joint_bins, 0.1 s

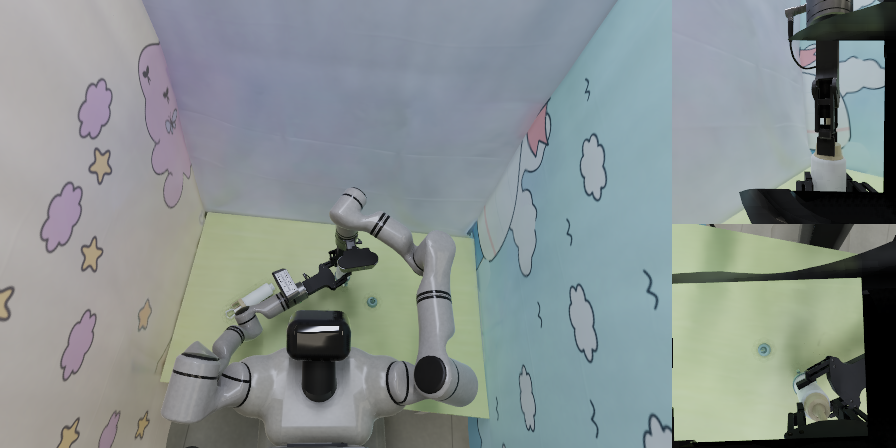R joints 84 93 -122 -61 -101 -97 47, 370 -66 211, 0 0 -100, -15 99 0, 42. L joints -16 -123 118 44 -152 -52 145, 371 -67 154, 50 -87 0, -87 -50 -1, 42. Camera -95 -13 1316, 47 -2 -88, -1 -100 2

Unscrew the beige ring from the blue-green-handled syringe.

128 128 128 128 128 128 128 152 128 128 128 128 128 128 128 0
